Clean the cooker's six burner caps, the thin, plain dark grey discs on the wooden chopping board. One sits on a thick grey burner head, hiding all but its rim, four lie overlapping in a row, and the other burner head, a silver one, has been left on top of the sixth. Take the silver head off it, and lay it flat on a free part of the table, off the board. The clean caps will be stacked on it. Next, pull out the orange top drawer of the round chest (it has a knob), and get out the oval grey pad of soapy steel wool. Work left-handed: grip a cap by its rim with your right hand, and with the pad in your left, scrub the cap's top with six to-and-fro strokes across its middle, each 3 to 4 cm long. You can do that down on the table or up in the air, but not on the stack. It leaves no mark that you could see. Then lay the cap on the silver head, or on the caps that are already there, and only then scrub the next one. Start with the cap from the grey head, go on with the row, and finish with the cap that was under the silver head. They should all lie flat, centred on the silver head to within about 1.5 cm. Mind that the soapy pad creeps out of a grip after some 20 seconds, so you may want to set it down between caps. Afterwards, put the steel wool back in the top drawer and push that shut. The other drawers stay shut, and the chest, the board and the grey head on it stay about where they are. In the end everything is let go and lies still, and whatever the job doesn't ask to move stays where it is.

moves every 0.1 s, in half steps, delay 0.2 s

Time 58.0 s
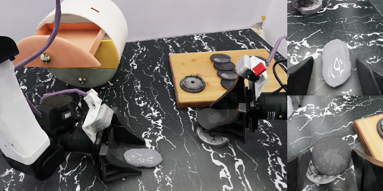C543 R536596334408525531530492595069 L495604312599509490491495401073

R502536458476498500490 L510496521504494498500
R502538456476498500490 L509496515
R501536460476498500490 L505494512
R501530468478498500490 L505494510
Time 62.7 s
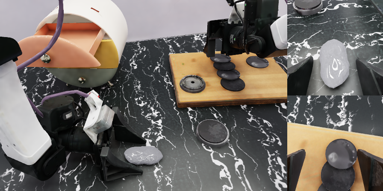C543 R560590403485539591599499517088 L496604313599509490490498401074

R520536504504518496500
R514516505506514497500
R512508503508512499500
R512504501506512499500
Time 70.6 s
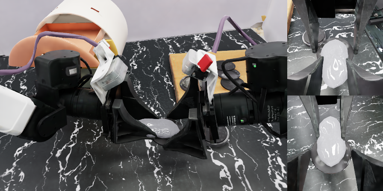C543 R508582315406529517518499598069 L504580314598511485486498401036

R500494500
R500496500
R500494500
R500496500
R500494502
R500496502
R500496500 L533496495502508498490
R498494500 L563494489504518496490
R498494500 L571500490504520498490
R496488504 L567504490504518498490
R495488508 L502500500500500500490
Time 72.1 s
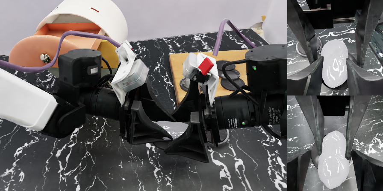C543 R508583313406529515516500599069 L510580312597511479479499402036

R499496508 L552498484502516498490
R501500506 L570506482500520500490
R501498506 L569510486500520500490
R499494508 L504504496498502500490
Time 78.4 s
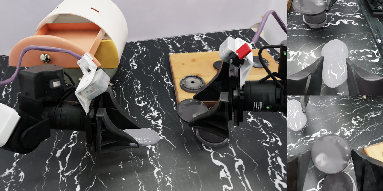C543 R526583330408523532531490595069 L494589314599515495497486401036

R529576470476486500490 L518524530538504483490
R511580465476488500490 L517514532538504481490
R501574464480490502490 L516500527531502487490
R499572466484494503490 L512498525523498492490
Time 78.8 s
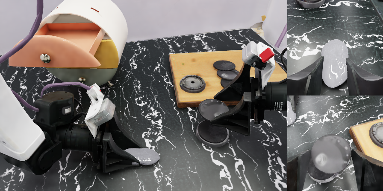C543 R537589333409526533532491594069 L494603313599513493495487401036

R499558466484494503490 L512494525512496495539
R499540468484496503490 L510496525510494497539
R498522472486496503490 L510496523510494499533
R499520468484496503490 L510498523508494499500
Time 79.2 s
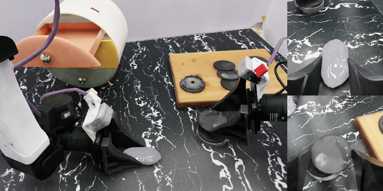C543 R537597333409527531530493595069 L495604313599509491492494400056

R499524466480496502490 L511498517506494499500
R499526464478496502490 L511498509506496499500
R499526466478498502490 L510496501
R501526468480498500490 L509496493
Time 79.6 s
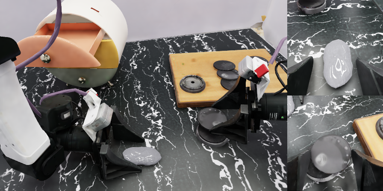C543 R537596333408526531529490595069 L495604314599509493493496400074

R500520476484500501490 L507496491
R501514486488500501490 L505496490
R501508492492500499490 L505496492
R500504498 L505496492
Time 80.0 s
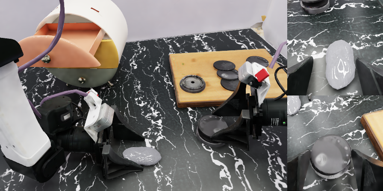C543 R537598329408527528528496596069 L495604315599510496496498400074

L505496492
R499496506 L505496490
R499494506 L505496490
R499494506 L505496492
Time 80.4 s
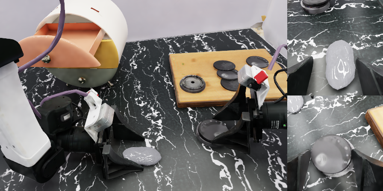C543 R537600328408528527528500596069 L496604315599510497497498400074

R499496506 L502496494
R499496506 L500496496
R499496506 L500496496
R499496506 L500496498
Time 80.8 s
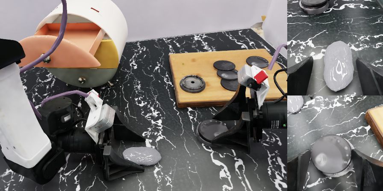C543 R537600328408528527528500596069 L496604314599510496496497400074

R499496506
R501496506
R502496504
R502496504
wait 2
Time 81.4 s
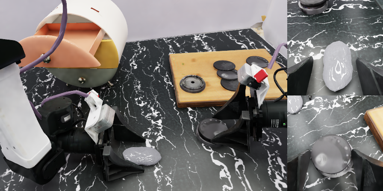C543 R537599329408528527528500596069 L496604314599509495496497400074

hold
hold
R500504500 L496498498502508500500
R500506500 L491498493502514500500
R500506500500500500521 L492498495502514500500
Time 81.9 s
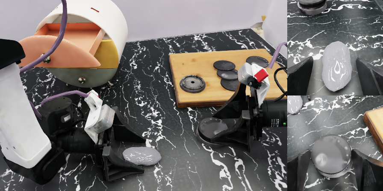C543 R537599329408528527528499596069 L496604313599509495495497400074

R500506500500502500521 L494498498500510500500
R500506500500502500519 L498496504
R500508498 L498496506
R502484496 L499496508
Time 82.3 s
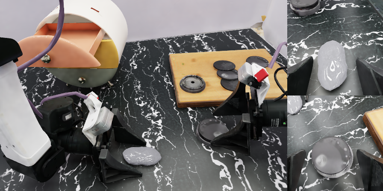C543 R537599329408527528528498596088 L495604311599509488488498401074

R502462494 L499496508
R512440523494516499500 L499496508
R522426554492532499500 L499498508
R540456600484560499500 L499498508
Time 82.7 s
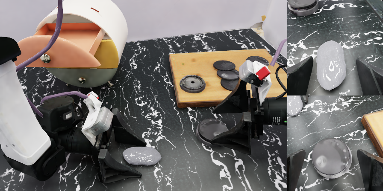C543 R537595330408527528528496596089 L495604311599509487487497401074

R557488633476582498500 L499498508
R569506662476598498500 L499498508
R575504683482606496500 L499498506
R580494693490612495500 L501498506
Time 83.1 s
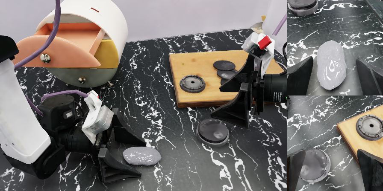C543 R542588342417530547549498587089 L495604311599509486487496401074

R580486693496614496500 L501498506
R586486690498616496500 L501498506
R591488686498616496500 L502498504
R585500656500604496500 L502498504
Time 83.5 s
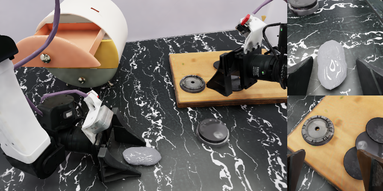C543 R551590368448538577583500556089 L495604311599509487487496401074

R576514623498590496500
R559540565496564498500
R542554530496542500500
R527546508500524500500
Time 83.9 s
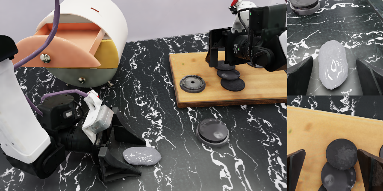C543 R560591392486539591599497517089 L495604312599509488488496401074

R515528507506516501500
R509508507508512501500
R506498504508510503500
R504494502508508503500
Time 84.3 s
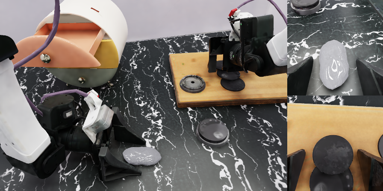C543 R563599394496543590600497506089 L495604312599509488488497401074

R504496500506508502500
R504498500506508501500
R504500500504508500500
R502500500504506500500
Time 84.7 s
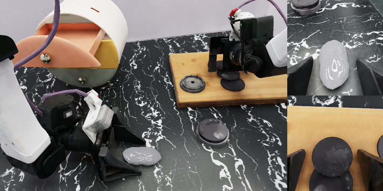C543 R564599394497542591600497505089 L495604312599509488488497401074

hold
hold
hold
hold
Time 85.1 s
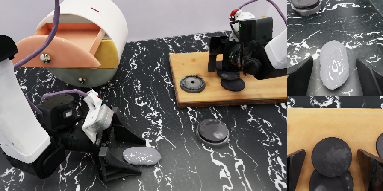C543 R564599394499540592600497502089 L495604312599509488488497401074

hold
hold
R500502498498498500466
R500502498498498500466
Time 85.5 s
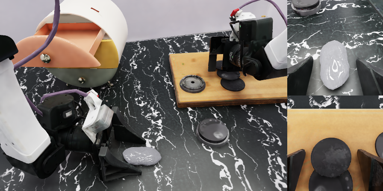C543 R564598394500540592600497502089 L495604312599509488488497401074

R500502498498498500475
R500502498498498500487
R500502498498498500487
R500502498498498500487
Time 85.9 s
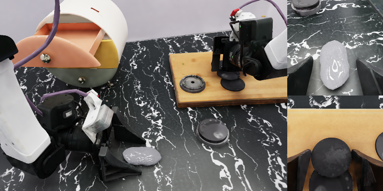C543 R564598394500540592600497502069 L495604312599509488488497401074

R500480498
R500456498
R491428485498492500490
R480400472500486500490
R453400438508464503490 L500500498500500500460
R432414404512446505490 L500500498500500500460
R411450370510430503490 L500500498500500500460
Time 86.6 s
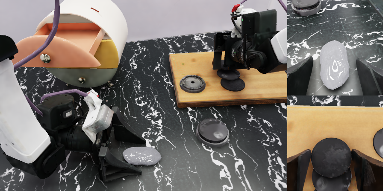C543 R563593391497543590600498505069 L495604312599509488488497401070

R397470361508420503490 L498500500500500500486
R389470360512416503490 L498500500500500500488
R387464360514414505490 L498500500500500500489
R388462358515412507490 L500500498500500500489
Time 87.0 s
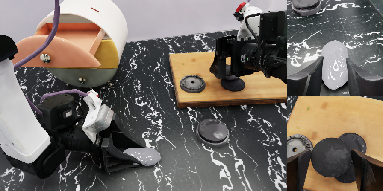C543 R553588372471542586595501532069 L495603312599509488488498401037

R388464356515412507490
R390470350513412507490 L502472498
R393476344512412505490 L504444498
R395478343512412505490 L508402499
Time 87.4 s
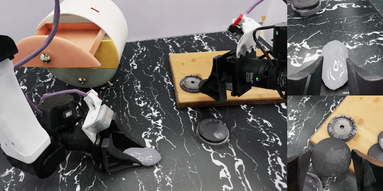C543 R538585351439537570576502565069 L495603312599509488488498401036

R399482341512414505490 L510378497
R400486351510420505490 L511376493488500505490
R401490363508428505490 L513382493481498508490
R411490412506448504490 L530416499477500512490
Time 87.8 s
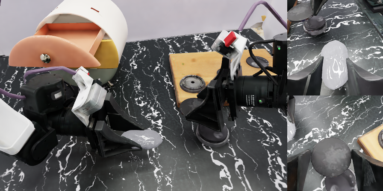C543 R522583329415532541544500590069 L496586313599506488488508401036

R422492453504468504490 L548448500475500516490
R451490490506486504490 L546514500472500518490
R467474509509496507490 L532562503472496518490
R478456520515500511490 L511590507477492514490
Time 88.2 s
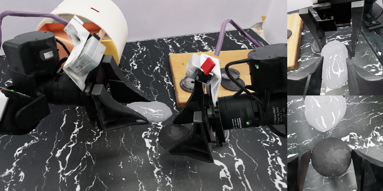C543 R510586313407534516518503598069 L502567313599506484484510402036

R482454521513502511490 L505596508481492512490
R484458519511500509490 L501568506489492507490
R485462515511500509490 L500542502494494505490
R487466513509500509490 L500524502498494504490
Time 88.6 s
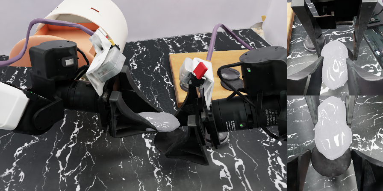C543 R508586313407534515517502599069 L504576313598510483483500401036

R491478507507500507490 L500522500496494504490
R498488502 L500522500496494504490
R498494502 L500522500496496504490
R500496500 L500522498494496503490
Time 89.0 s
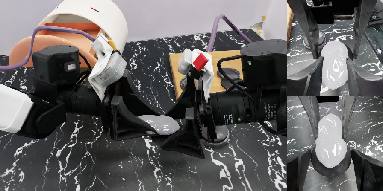C543 R506582315406530516517499599069 L504577314598510484484501401036

L500518498494498503490
L500512498
L500506498
L500504498
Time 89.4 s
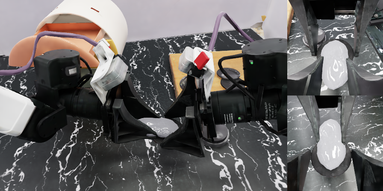C543 R506581315406529517517498599069 L504579314598510486486499401036

L500504498
L498504498
L498504498
L498504498
L498504498
L498504498
L498504498
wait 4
L531502493500510500490
L561502485502518500490
L571506486502520500490
R496488506506500504490 L567504490502518500490
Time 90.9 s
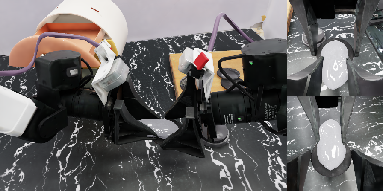C543 R507582315406531516517500599069 L506580313598511484485498401036

R494484505506500504490 L503500506500500500490
R494484505508500505490 L448498518498484502490
R494484505506500504490 L432490520500478500490
R495486508506500504490 L430482516500478500490
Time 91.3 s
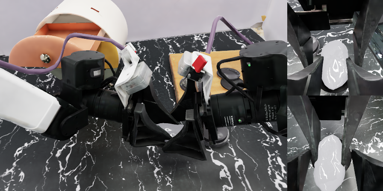C543 R507583314407532516517501599069 L513581311597511477477498403036

R497490508 L493490507502496500490
R499494506 L551498494502514500490
L569508492500518502490
L569514492498518502490
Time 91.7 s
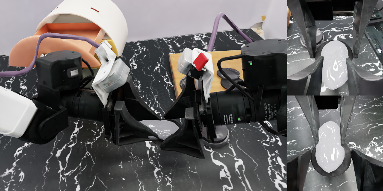C543 R506582315406530516516498599069 L506580313598510484484499401036

L504510502496498504490
R498494502 L448504516496482504490
R496490504 L430492518498478502490
R496490504 L430486516500478502490
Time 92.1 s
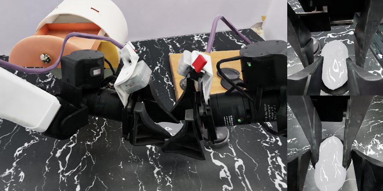C543 R507583314406531516517500599069 L513581311597510476476499403036

R498494502 L494492505500496500490
L551502492500512502490
R504508494 L567514488498518504490
R502504496 L569518492498518504490
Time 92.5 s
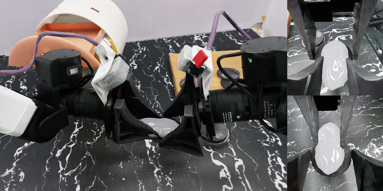C543 R506581315406529516517498599069 L506579313598510484483500401036

L504514504496498504490
L447510516494482505490
L430500518496476504490
L429494514496476504490
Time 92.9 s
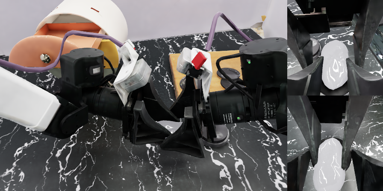C543 R506582315406531516517500599069 L513580311597510476476501403036

L492500505498494504490
R502506496 L549506492498512504490
R502510494 L567516490496516504490
R502508496 L569520494496516504490
